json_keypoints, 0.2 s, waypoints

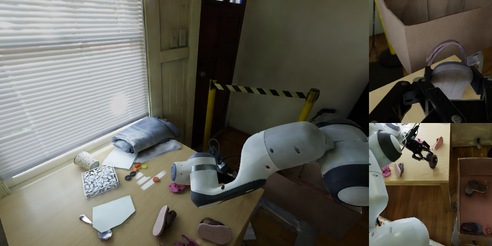R 550 172 109, -15 -90 -40, -98 18 -4, 54. Camera 176 702 754, 73 -45 -52, -51 -86 3
{"arm": {"points": [567.7, 280.5, 156.7, 586.1, 165.3, 110.1, 513.1, 178.8, 107.2]}}

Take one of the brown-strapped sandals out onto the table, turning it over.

{"arm": {"points": [569.4, 292.0, 123.8, 566.6, 186.9, 63.3, 532.9, 193.7, 63.0]}}
